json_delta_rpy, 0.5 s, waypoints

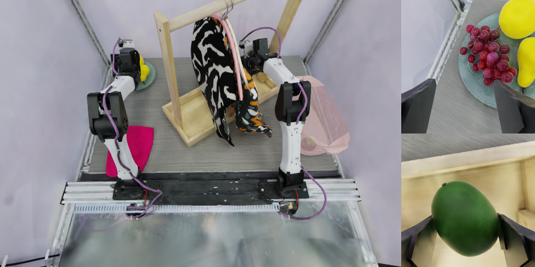R 585 -192 81, 62 26 -74, 42 -91 3, 68. L 547 405 158, 79 48 -37, 37 -87 -33, 68. Camera -193 33 902, 46 1 -89, 0 -100 -1

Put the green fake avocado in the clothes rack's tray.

{"right": {"position": {"x": 4.8, "y": 1.9, "z": -23.2}, "rotation": {"roll": 0.6, "pitch": -1.1, "yaw": 1.5}, "grip": 0.32}, "left": {"position": {"x": -0.1, "y": 0.1, "z": 0.2}}}
